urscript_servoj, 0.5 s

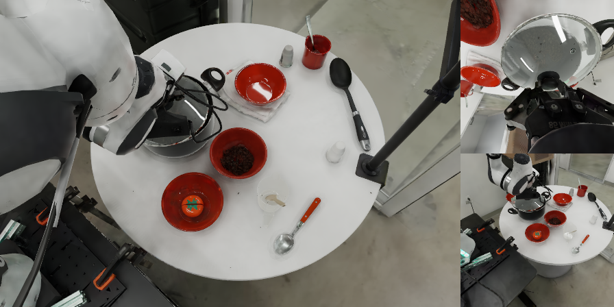R joints -39 41 35 -142 -23 194 -36, 526 108 175, 34 39 -86, -72 69 2, 45. Camera 248 -368 871, 34 30 -89, 64 -77 -1
servoj([-0.6727, 0.7080, 0.6056, -2.4799, -0.4063, 3.3810, -0.6309])
rq_move(124)

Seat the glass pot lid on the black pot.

servoj([-0.6715, 0.7132, 0.6127, -2.4426, -0.4234, 3.3909, -0.6161])
rq_move(241)
